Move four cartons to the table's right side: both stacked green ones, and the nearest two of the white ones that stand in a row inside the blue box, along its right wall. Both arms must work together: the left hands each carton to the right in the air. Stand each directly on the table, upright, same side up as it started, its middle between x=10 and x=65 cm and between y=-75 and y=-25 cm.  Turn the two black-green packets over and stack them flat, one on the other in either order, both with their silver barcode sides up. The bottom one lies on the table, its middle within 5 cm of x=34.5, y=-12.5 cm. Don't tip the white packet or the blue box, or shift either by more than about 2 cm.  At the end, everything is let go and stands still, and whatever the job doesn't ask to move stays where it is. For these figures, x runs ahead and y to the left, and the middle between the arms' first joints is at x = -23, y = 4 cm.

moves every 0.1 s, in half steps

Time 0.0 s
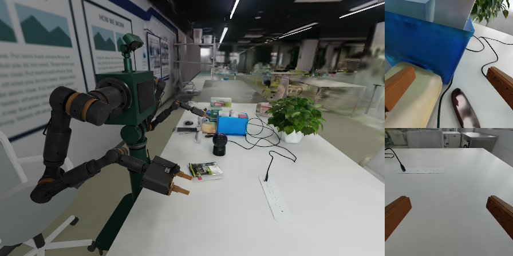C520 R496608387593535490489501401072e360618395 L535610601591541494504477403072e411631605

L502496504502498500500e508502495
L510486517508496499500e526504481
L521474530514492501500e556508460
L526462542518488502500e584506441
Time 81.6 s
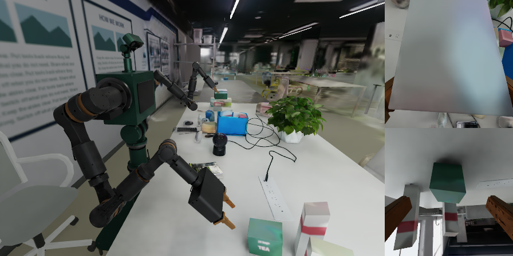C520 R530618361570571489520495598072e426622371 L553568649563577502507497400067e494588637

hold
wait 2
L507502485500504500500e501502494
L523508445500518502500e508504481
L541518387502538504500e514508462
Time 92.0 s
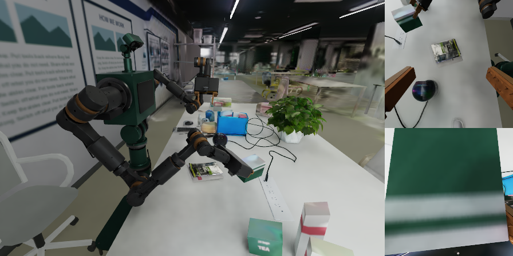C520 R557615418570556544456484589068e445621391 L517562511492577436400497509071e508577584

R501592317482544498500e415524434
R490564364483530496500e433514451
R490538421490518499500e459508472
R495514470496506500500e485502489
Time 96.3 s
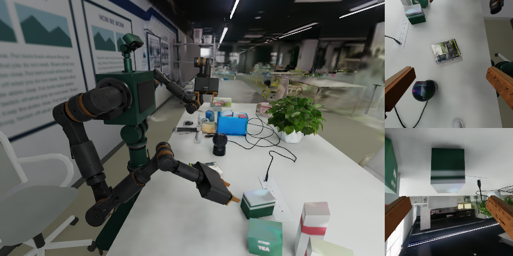C520 R536616387578557524475494597072e420625375 L517562511492577436400497509071e508577584

R498496498
hold
hold
R501502514498496502500e506500501
R509508553494482505500e524496502
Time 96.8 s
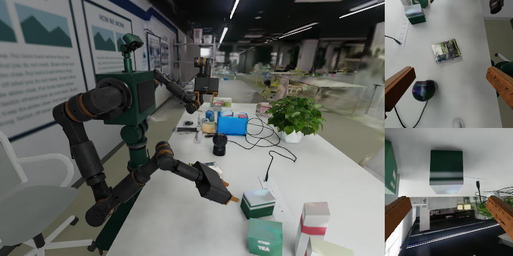C520 R535616389577559526472495596072e422624375 L517562511492577436400497509071e508577584

R517516603489464507500e549490503
R514522639481450512500e571482507
R505526662475438515500e591472509
R491530670469428513500e602462510
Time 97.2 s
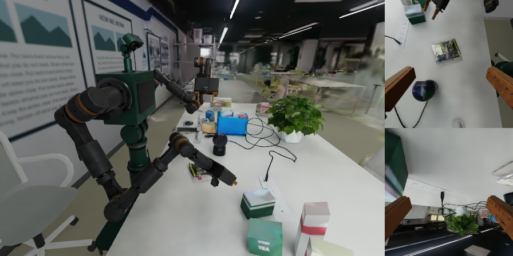C520 R537621415560569541442503581072e434621375 L517562511492577436400497509071e508577584

R476536659461422514500e608452513
R461538633455422515500e610440517
R454536599451424515500e606432517
R454536563451428515500e598428518
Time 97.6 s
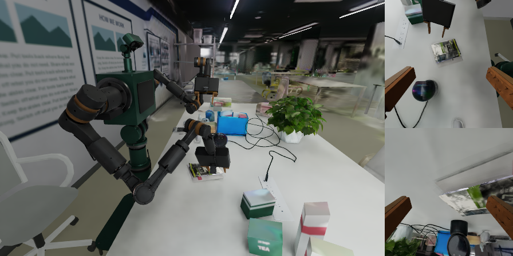C520 R527631445521590539404512525072e459607379 L517562511492577436400497509071e508577584

R459530528451436515500e586428519
R466522503455446515500e572432519
R477512488463458512500e558440516
R486506483471472509500e539454512
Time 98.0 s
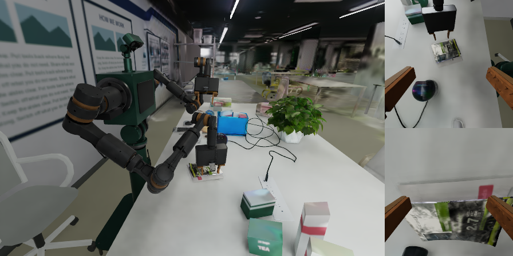C520 R520635446501599514401503486072e473595382 L517562511492577436400497509071e508577584

R495502486483484506500e523472508
R499500494494494503500e508490503
hold
hold
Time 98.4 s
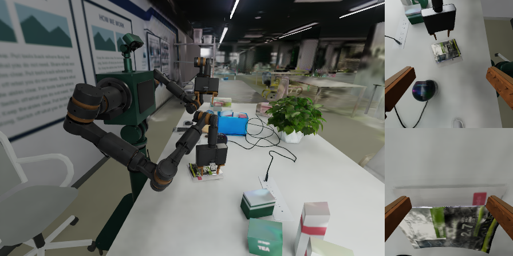C520 R520635445498600509402500481072e475592383 L517562511492577436400497509071e508577584

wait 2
L500504498500498500500e498504500
L501512494501492506500e496510496
L507524487503484512500e491516495
L508536479504478518500e487522491
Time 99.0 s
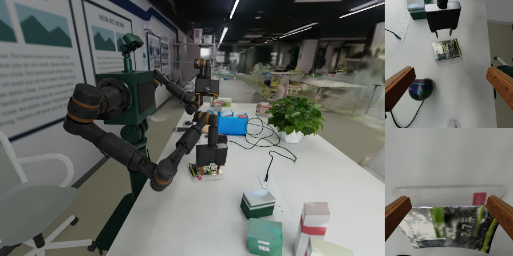C520 R520635445498600509402500481072e475592383 L519565510493577437400491500071e507580583

L509548475504472522500e483530490
L509558471507466525500e478536486
L509566467507462529500e474540483
L506572465507458529500e470542483
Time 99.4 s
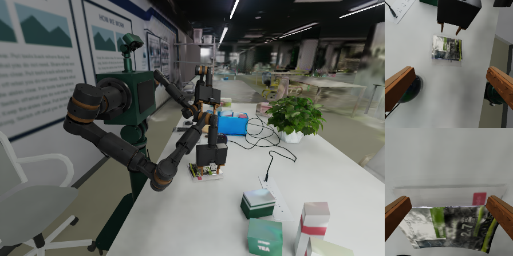C520 R520635445498600509402500481072e475592383 L521577503495579438408472472071e502587581

L504580465509456531500e466546483
L500586464509454533500e464546480
L498588462507450531500e460548480
L492588463507450529500e456548480
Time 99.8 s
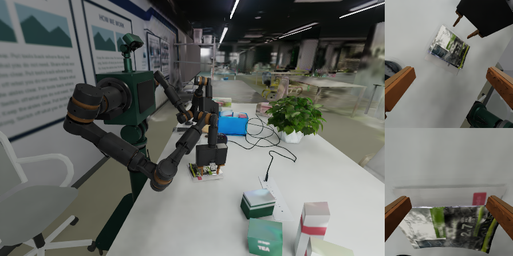C520 R520635445498600509402500481072e475592383 L522595495499581442434456440071e494597577

L488588463509450529500e454544479
L484586465509452527500e454542479
L481582468507454525500e452540481
L479576468504454524500e452538483
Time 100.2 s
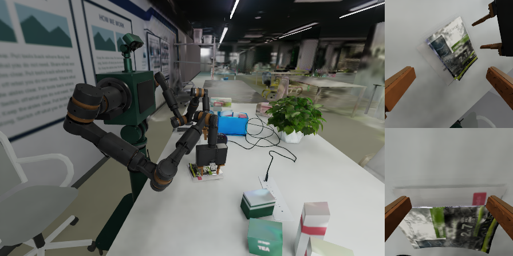C520 R520635445498600509402500481072e475592383 L520610489503584446466450420071e486604573

L477568470504456522500e452534483
L475562472504460518500e454530483
L475554474502466516500e456526484
L476546478501470514500e461522488
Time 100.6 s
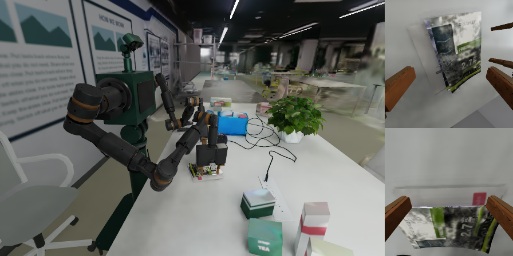C520 R520635445498600509402500481072e475592383 L516625483507586450502449414071e476611569

L480538482501474510500e467518489
L482530484501480508500e473514493
L487520489501484506500e481510494
L493510495500492502500e488506497
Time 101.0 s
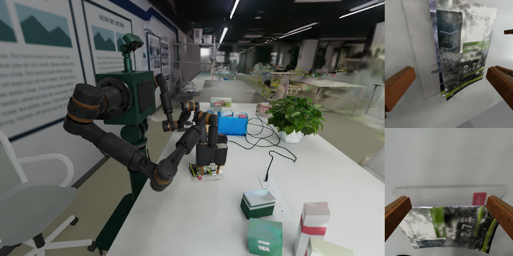C520 R520635445498600509402500481072e475592383 L513630480510587451517450415071e471613568

L496504496e494504501
hold
hold
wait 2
R500504502 L500506500
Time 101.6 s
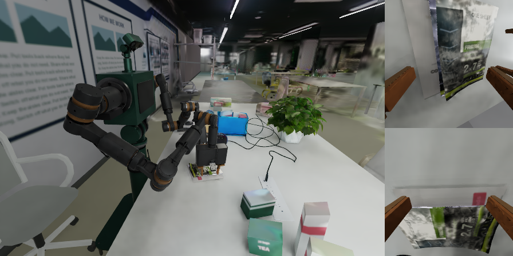C520 R520635445498600509402500481072e475592383 L513630480510587451517450415071e470614567

R500510504500498500500 L500510500
R498520504 L500518500500498500500
R498524504e487522511 L498522500e471512491
R498516502e487522513 L498516502e471510487
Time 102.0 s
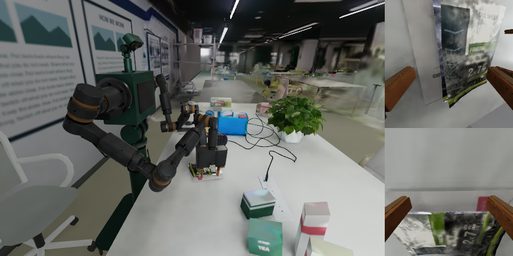C520 R520639445498600508402500480072e474594385 L513634480511587451518450415071e467615567

R497514506 L496512498
R499516508 L500516498
R499512506 L500514500
R497504508 L500510500e481506490
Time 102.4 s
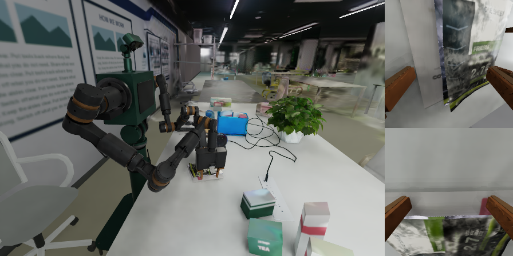C520 R520641447498600508402500480072e473596386 L513636479511587451518450415071e465616566

R497502512 L500508500e478504486
R497502514e496510519 L496508498
R497500512e496512519 L498506500
R495500513 L500506500
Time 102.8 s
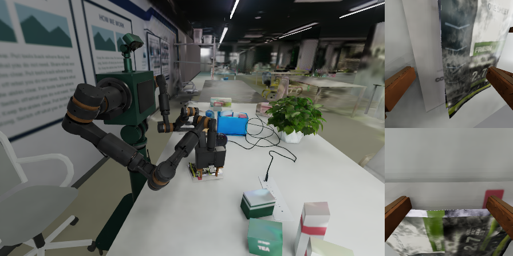C520 R519641449498600508402500480072e473597389 L512637479511587451518450415071e462617565

R497500510 L500506500
R499500510 L500506500e485502489
R499500508 L500504500e483502488
R499500508 L498504498
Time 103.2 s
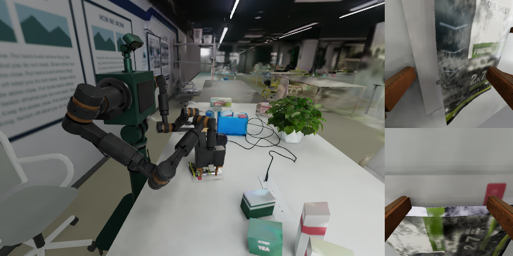C520 R519641451498600508402500480072e473597391 L512639479511587451518450415071e461617564

R499500508 L500504500
R499500506
R498500504e493510513
R498500504e493510513
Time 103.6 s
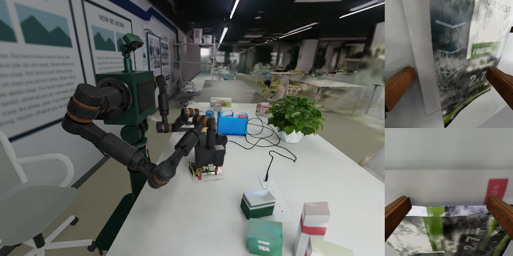C520 R519641452499600508402500480072e473598392 L512639479511587451518450415071e460617564

R497502508 Le487500489
R499502506 Le485500488
R499500506
R499500506
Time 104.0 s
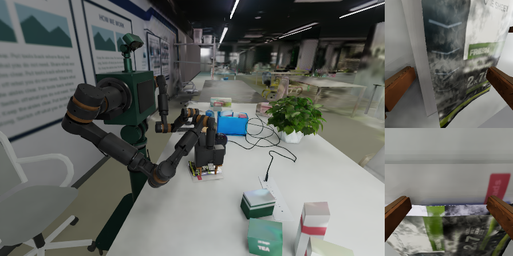C520 R519641453499600508402500480072e472598393 L512639479511587451518450415071e459617563

R499500506
R498500504
R499500506
R499500506
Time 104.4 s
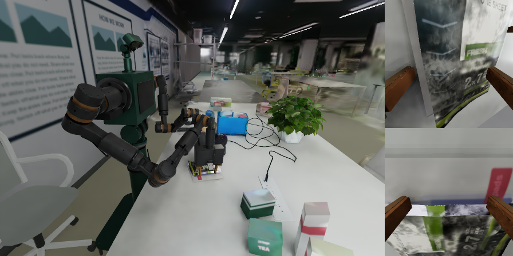C520 R518641454499600508402500480072e472599394 L512639479511587451518450415071e459617563

R498502504
Re495508509 Le489500491
Re495508507 Le489500491
hold
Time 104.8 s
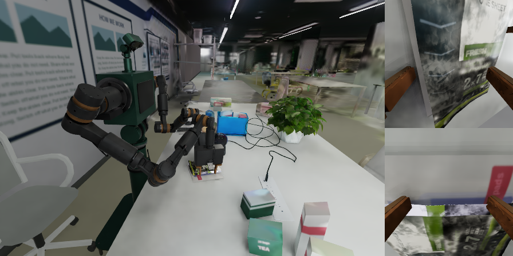C520 R518641454499600508402500480072e472599395 L513639480511587451518450415071e457617562

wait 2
R498500502
R498500504 L502500500
R499502508 L502502500
R497502510 L504500500500504500500
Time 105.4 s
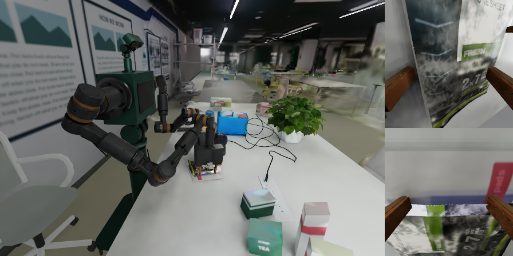C520 R518641455499600508402500480072e472599396 L513639479510587451518450415071e457617561

R497502512500502500500
R497502512
R497502508 L500496502494500499500
L500492502488500499500
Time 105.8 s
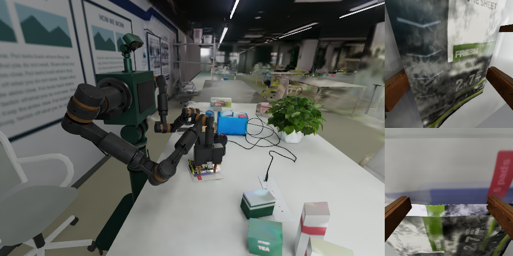C520 R518641457499600508402501481072e472599397 L513638479510585449516448416071e457618562

L500486504482500498500
L500480504475500494500
L498480502471500495500
L498482502471500495500
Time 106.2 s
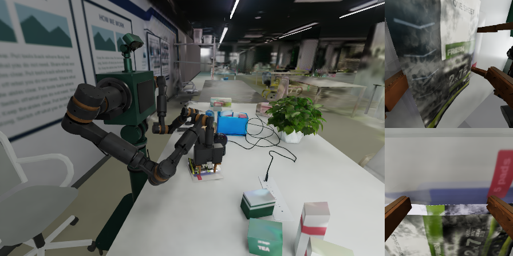C520 R518641457499600508402501481072e472599397 L513634479513573433514432428071e452622568

L498482502473498495500
L498482500474498497500
Re493508507 L500482498476500496500
Re493508509 L502484496479500496500
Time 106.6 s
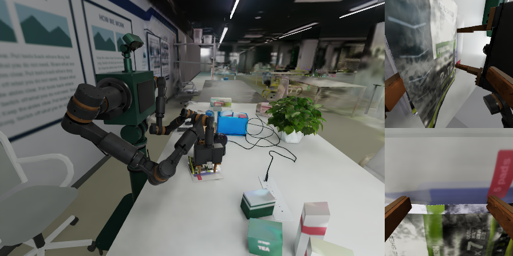C520 R518641457499600508402501481072e472600398 L513629479516559420511419443071e445626572

L501484490486500497500
L501486488490500499500
L503486486492500499500
L504488483494500499500
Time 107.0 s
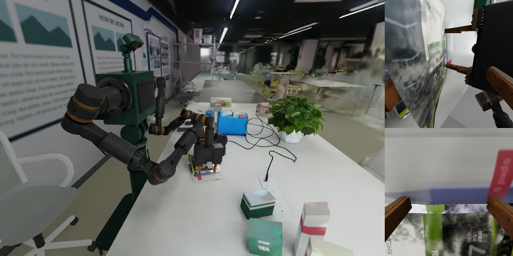C520 R518641457499600508402501481072e472600398 L514626476517552416510415449071e444626573

L504488481
L504490479496500500500
L503498490496500500495
L500504500500500500495
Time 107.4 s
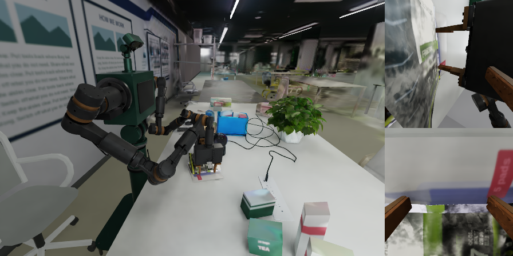C520 R518641457499600508402501481072e472600398 L514624473516550415510413451069e444626571

L499510506500500500489
L499512508500500500489
L499516508500500500489
L499514508500500500489
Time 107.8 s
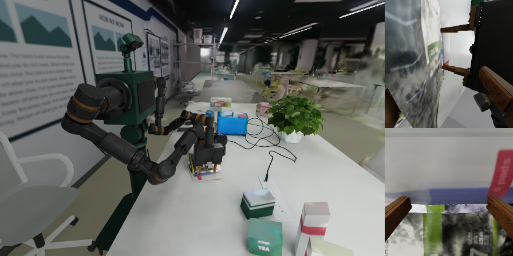C520 R518641457499600508402501481072e472600398 L514627475516550415510413451054e443626573

L499514508500500500489
L499514506500500500489
L499514506500500500489
L499510506500500500489
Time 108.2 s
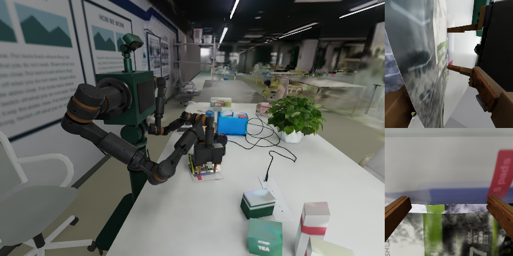C520 R518641457499600508402501481072e472600398 L514629476516550415510413451039e442627574

L498508504500500500489
L500506504500500500489
L500504502500500500489
L500502500500500500489
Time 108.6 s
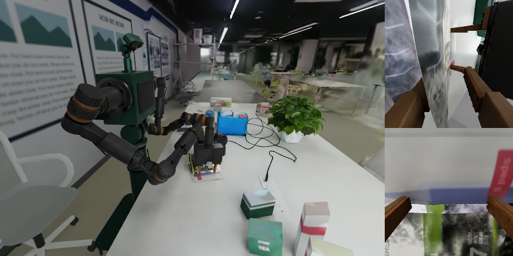C520 R518641457499600508402501481072e472600398 L514630477516550415510413451023e441628575

L500502500502500500489
L500500502502500500489
R499498494 L500494500500500500491
R501496490 L500490500500500500492
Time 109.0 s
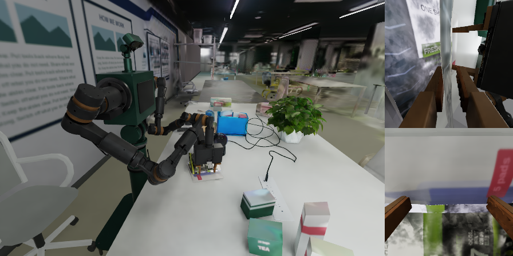C520 R518641457499600509402500481072e472600398 L513630477516550415510414451009e442627575

R502492484 L500482500500500500494
R504490479 L500476500500500500495
R506488477 L502472500500500500495
R506488477 L502474500500500500495
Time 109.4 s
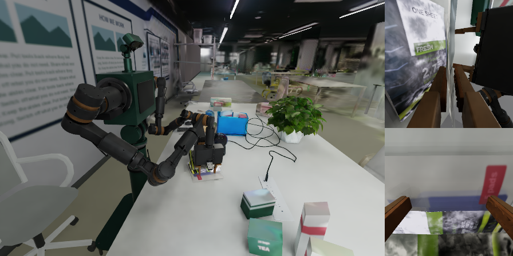C520 R517640454498600509402500480072e471600396 L513627477516550415510414451006e443627574

R506486477 L500474498500498500505
R504486478 L500474498
R504484478e497502494 L500472500
R506484479e498502496 L500474500
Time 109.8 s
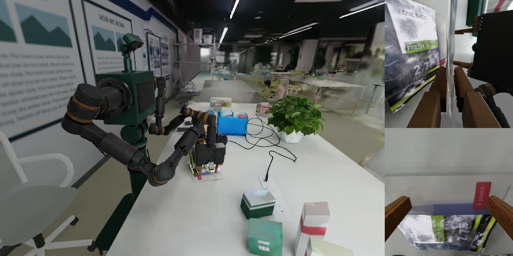C520 R519637449498600508402500481072e472599393 L513620477517550415510414451006e444626572

R504484481 L500474500
R504484479 L500472500
R506484479 L502472500
R506482479 L502474500
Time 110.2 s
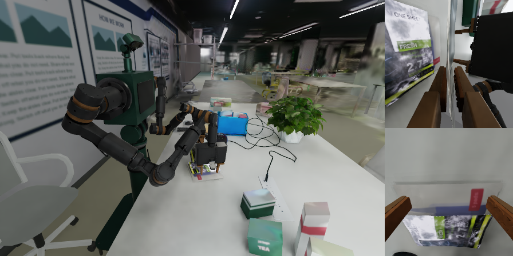C520 R519634446498600509402500480072e472599392 L513616477517550415510414451006e446625570

R504482479 L500474500
R504484479 L500474500
R503490490 L500484498
R502496498 L502494500
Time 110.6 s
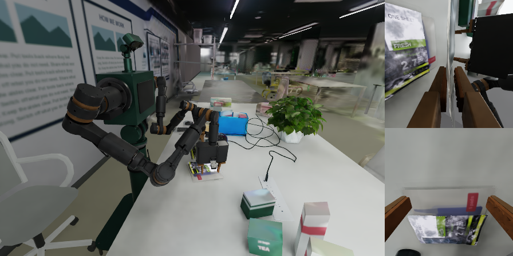C520 R520631442498600509402500480072e473597389 L513611477517550415510414451006e449624569

hold
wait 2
R498496496 L500500500508524461500
R493494493 L500500500516546424500
R491490489 L502504504519550414500
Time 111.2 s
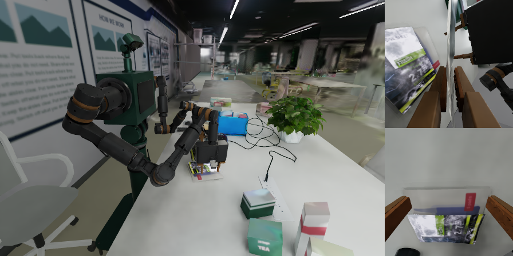C520 R520630441498600509402500480072e473597389 L513610477517550415477418448006e455624575

R488486485 L500504502517550412500
R486484483 L500504504519550412500
R486484483 L502504504519550414500
R486484483e492510499 L502502504519552414500e553478549
